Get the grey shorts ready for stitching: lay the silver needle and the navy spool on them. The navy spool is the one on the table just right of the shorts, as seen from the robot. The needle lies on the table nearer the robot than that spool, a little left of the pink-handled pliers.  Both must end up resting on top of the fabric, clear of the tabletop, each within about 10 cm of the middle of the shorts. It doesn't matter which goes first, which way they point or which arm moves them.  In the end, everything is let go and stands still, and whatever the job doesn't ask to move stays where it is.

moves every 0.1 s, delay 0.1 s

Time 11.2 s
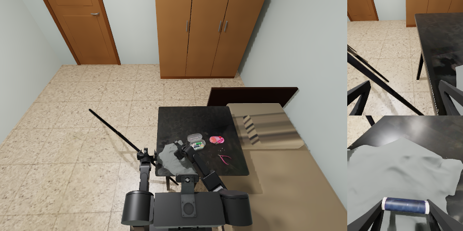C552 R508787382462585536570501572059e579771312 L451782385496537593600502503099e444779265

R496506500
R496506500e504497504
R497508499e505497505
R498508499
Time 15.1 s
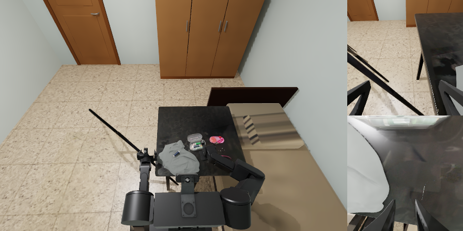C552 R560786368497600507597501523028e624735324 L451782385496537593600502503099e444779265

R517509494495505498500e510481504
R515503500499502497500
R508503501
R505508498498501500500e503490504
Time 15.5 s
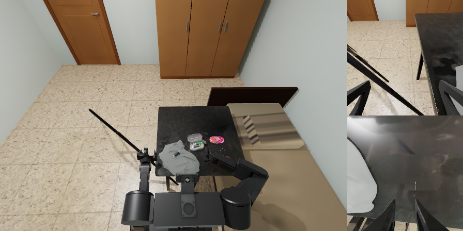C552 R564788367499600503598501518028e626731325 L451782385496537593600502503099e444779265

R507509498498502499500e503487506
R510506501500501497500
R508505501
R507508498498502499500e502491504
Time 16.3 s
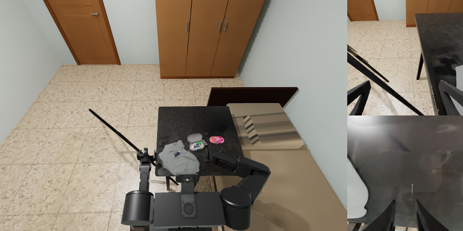C552 R566793366500600499599500516028e627726327 L451782385496537593600502503099e444779265

R503500500
R503500501
R502500500
hold
hold
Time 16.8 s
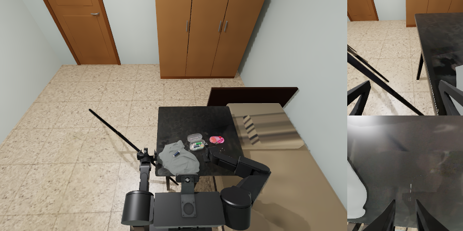C552 R567793366500600499599500516028e627726327 L451782385496537593600502503099e444779265

R503505499
R505509498
R507510496499500501500
R505510496e503496499
R502508498e501495503
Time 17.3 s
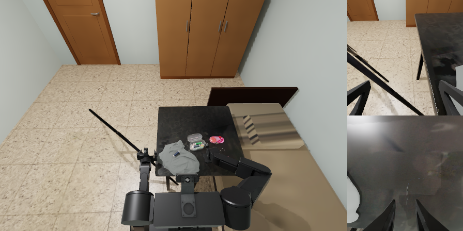C552 R569796366498600500599502516028e628727326 L451782385496537593600502503099e444779265

R501507498
R499505499
R499505497
R498505497
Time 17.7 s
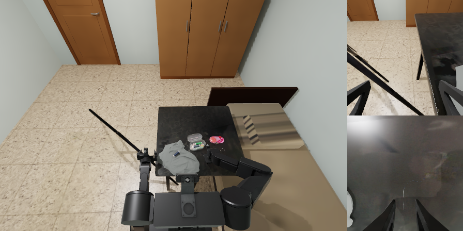C552 R570797366500600501599500515028e628726326 L451782385496537593600502503099e444779265

R497505497
R497505497e498497505
R497505496e498496506
R497506494
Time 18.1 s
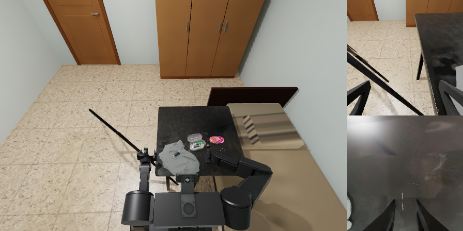C552 R570798367500600501599500515028e628725326 L451782385496537593600502503099e444779265

R497506496
R497506496
R499505495
R499505496
R499506496
R498506496
R499505496
R499505496
R499505496
R498505496499500500495
R498506496499500500495
R498505495498499500494
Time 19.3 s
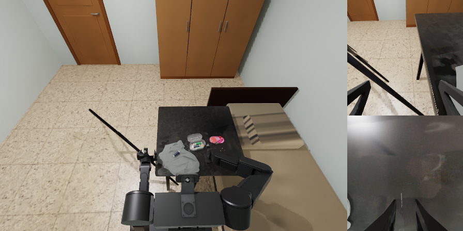C552 R570798367500600502599500515023e628724327 L451782385496537593600502503099e444779265

R497505495498499500494
R497505495498499500494
R495505494498499500494
R495505494498499500494
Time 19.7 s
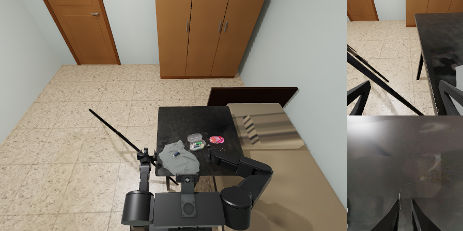C552 R571798367500600502599499514016e629724327 L451782385496537593600502503099e444779265

R494505494498498501495
R493505494498498501495
R494505494498498501495
R493505494498498501495
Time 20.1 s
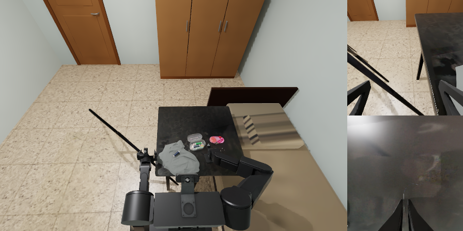C552 R571798367501600502599499514002e629724327 L451782385496537593600502503099e444779265

R494505494
R494505494
R494505494
R494505494
R494500494
R494494493
R494488494
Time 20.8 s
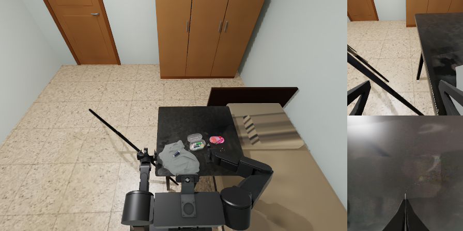C552 R571798367501600501599499515001e629724327 L451782385496537593600502503099e444779265

R494483496
R494477501
R497477500
R499485499
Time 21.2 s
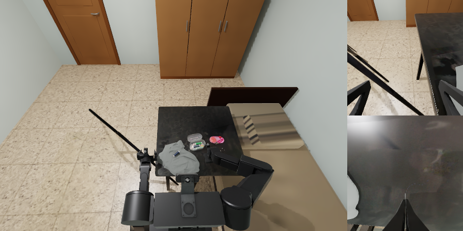C552 R570792366500600500599500516001e629721328 L451782385496537593600502503099e444779265

R498493499e501491504
R497497499e500493504
R499495500
R499496499
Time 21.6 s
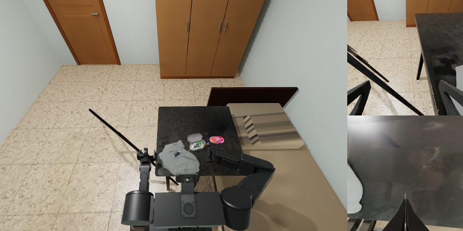C552 R569791366500600500599500516001e629719329 L451782385496537593600502503099e444779265

R499497499
R499498500
R500498501
hold
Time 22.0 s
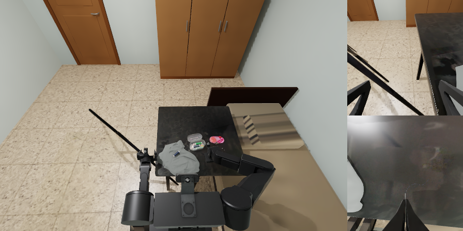C552 R569790365500600500599500516001e630719329 L451782385496537593600502503099e444779265

hold
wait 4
R493497500500499500500
R486493501500497500500
R473490503501494500500
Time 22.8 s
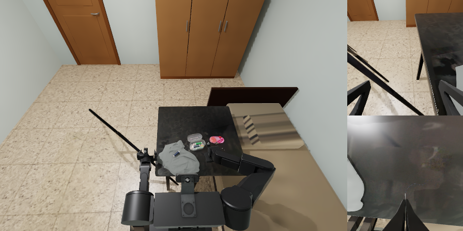C552 R569789365500600499599500516001e628718331 L451782385496537593600502503099e444779265

R461490504501491500500
R463492504501491501500e477494527
R466495504501492501500e476493527
R466497504500492499500
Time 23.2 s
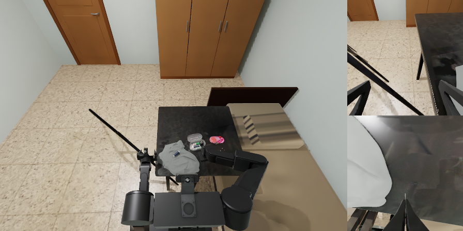C552 R556785366500600499597500526001e620717339 L451782385496537593600502503099e444779265

R464500504500492499500
R460502505500492500500
R465503508501493499500
R468503508502494499500e468495522
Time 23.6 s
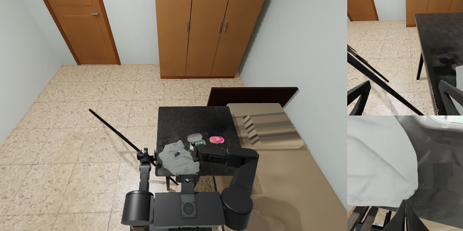C552 R541785366500600498593501537001e609717347 L451782385496537593600502503099e444779265

R466503507501493499500e466493522
R466502508501493499500
R466503508501494499500
R471509505500495499500
